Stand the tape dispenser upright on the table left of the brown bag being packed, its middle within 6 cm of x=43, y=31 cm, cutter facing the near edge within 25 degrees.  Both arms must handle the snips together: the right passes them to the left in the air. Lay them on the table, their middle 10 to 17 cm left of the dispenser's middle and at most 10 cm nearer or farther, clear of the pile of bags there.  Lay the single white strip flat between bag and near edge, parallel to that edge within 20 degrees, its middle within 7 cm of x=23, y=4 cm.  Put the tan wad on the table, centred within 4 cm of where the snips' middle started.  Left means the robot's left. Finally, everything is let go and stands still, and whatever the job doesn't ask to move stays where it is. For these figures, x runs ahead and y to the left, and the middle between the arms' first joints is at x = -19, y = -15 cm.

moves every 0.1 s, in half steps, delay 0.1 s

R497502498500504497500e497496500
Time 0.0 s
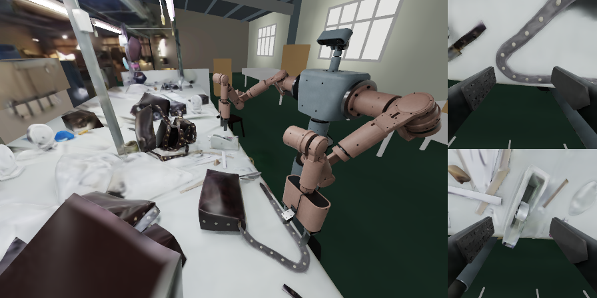C529 R498623554497600499474500596082e529589594 L560638350498600498469502595083e595606387

R486508492499516492500e494486501
R474516491498530486500e487474501
R467522494498538482500e485466504
R466524500501542481500e483462503
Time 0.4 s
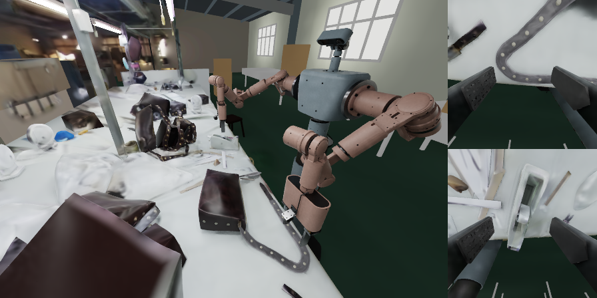C529 R495626553505600499490502599082e528586594 L560638350498600498469502595083e595606387

R469520505503538485500e486466502
R479512505501524491500e492478501
R491504499500510497500e496490502
R496500495
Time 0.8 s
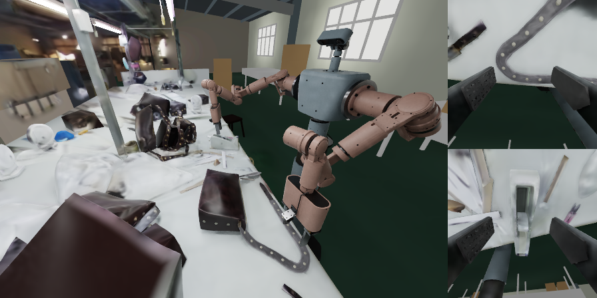C529 R490630554514599499512499599082e525581594 L560638350498600498469502595083e595606387

R498498496
hold
R500498497
R501498496
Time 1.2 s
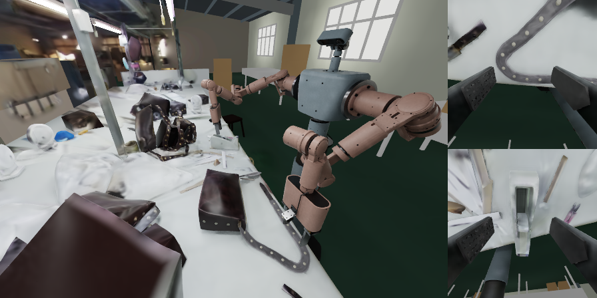C529 R490630554514599499513499599082e525580594 L560638350498600498469502595083e595606387

hold
hold
R503542500e513522506
R513620502e536564518
R523640506e545574522
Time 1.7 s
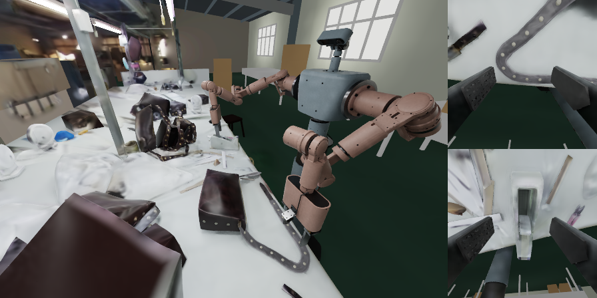C529 R490636553513599498513501599082e527583595 L560638350498600498469502595083e595606387

R520578507e527542514
R510520503
hold
hold
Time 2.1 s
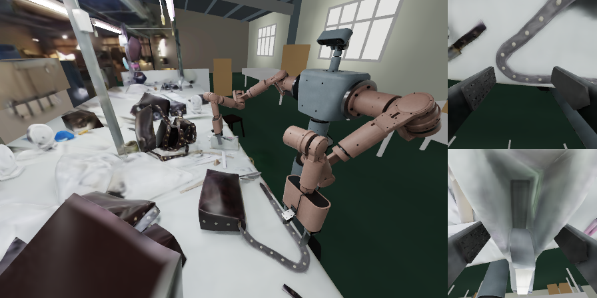C529 R493650554515599499513499599082e531591597 L560638350498600498469502595083e595606387

hold
R500500500500502500460
R500500500500502500460
R500500500500500500460
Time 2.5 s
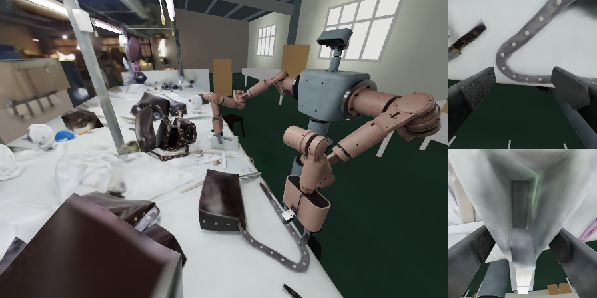C529 R493650554515599498513500599057e531591597 L560638350498600498469502595083e595606387

R500500500500500500460
R500500500500500500460
R500500500500500500460
R500452500
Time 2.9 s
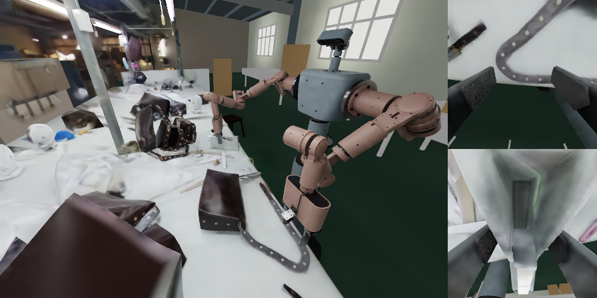C529 R493650554514599498513500599055e531590597 L560638350498600498469502595083e595606387

R500404500
R496380499
R497378498
R497426498
